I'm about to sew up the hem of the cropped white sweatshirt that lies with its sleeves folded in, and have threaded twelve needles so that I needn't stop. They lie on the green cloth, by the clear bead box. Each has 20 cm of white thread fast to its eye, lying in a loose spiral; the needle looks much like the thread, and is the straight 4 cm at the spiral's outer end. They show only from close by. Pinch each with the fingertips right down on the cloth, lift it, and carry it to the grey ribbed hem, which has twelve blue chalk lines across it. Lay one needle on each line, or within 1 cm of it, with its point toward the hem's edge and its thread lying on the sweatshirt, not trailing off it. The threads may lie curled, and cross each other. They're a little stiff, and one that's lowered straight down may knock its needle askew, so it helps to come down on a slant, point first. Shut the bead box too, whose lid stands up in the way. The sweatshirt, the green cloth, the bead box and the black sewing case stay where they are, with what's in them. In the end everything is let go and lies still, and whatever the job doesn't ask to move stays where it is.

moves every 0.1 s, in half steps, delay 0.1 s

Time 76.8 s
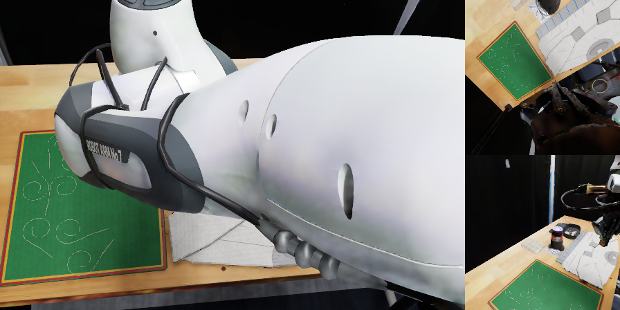C554 R485659349498600502589503454001e541543255

R517496482495510498499
R513498484494508496499
R513498484494508496499
R511498485495508498499
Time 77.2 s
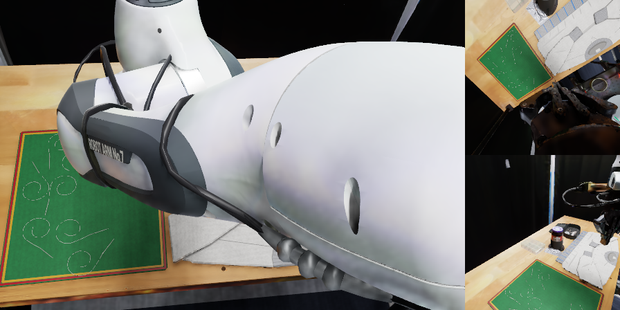C554 R486659349498600502588503452001e541543253

R509496490497506497499
R506496493
R502498495
hold
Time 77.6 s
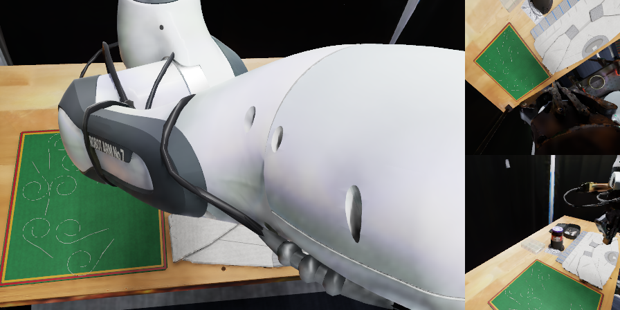C554 R488658348499600500586501450001e541543252

hold
hold
hold
hold
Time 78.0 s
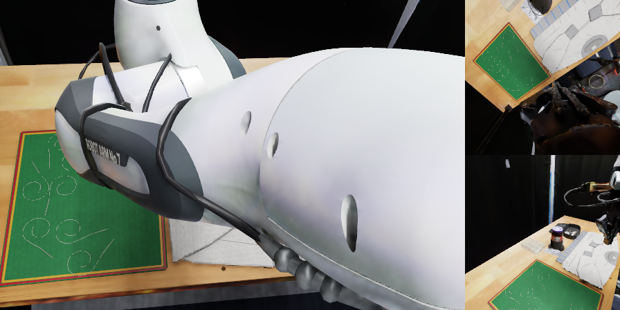C554 R488658347500600500586500450001e541543252

hold
hold
hold
hold
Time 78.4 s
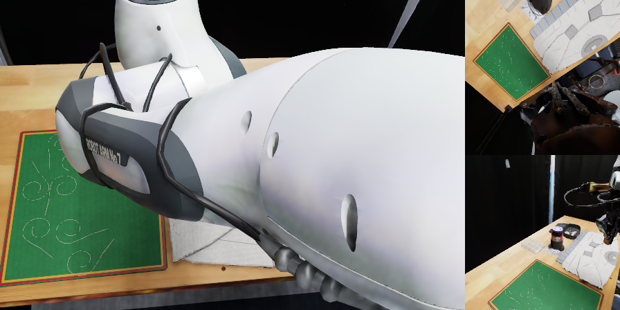C554 R488658347500600500586500450001e541543252

hold
hold
hold
hold
